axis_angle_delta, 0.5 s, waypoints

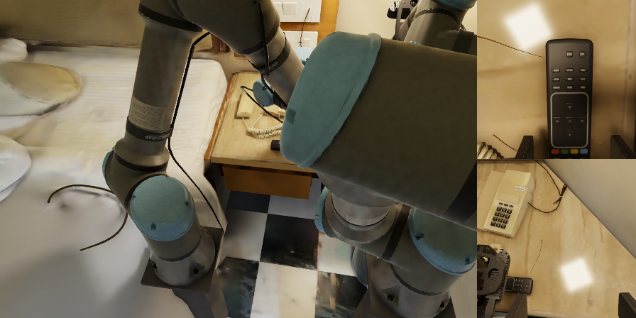R 440 -197 505, 49 12 -87, 8 -99 -9, 76. L 477 9 219, -1 0 -100, -100 3 1, 66. Camera -328 2 1023, 65 17 -74, 17 -98 -8

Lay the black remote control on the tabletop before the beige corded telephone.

right position: 0.0 0.0 0.0; gripper: 7.6
left position: 0.3 5.7 17.5; rotation: 0.01 -1.00 -0.03 10.7
